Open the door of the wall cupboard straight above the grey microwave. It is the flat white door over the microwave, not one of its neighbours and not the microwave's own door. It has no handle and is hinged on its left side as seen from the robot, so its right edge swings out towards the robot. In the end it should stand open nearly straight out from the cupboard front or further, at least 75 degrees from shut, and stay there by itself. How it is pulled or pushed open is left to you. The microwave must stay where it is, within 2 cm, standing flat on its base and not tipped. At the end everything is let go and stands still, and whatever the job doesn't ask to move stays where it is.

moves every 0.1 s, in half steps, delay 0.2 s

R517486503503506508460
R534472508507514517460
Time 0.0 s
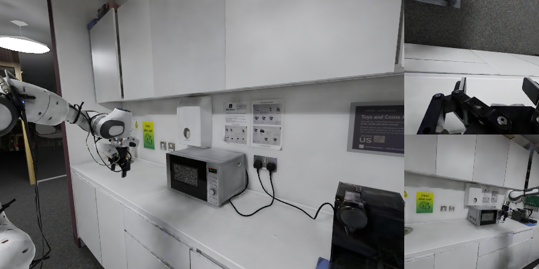C508 R390583482479597514417475550088e362503361

R567446517514526534460
R595424522517534546460
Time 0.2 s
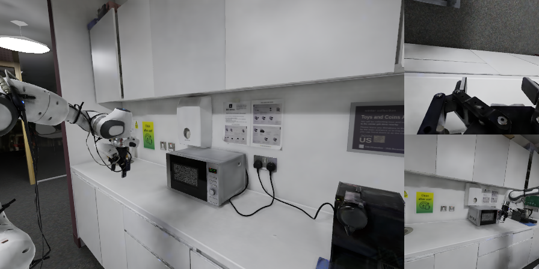C508 R390583482478596516419473552076e362503361

R613410527519538557460
R620404530522538560460
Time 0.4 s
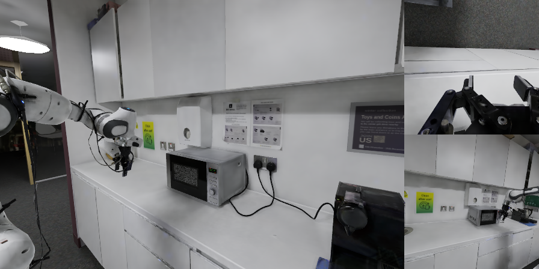C508 R396578483470593522428463558057e364503361

R619404535523536562460
R615406538524534561462
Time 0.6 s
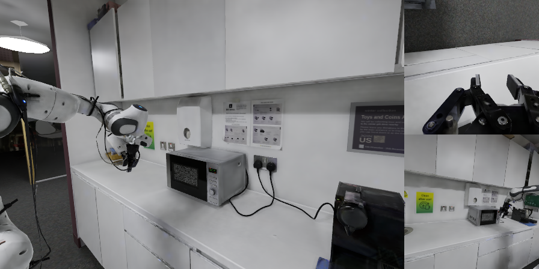C508 R403573484463588529438453562043e366503362

R614406539524532561472
R615406540524532561481
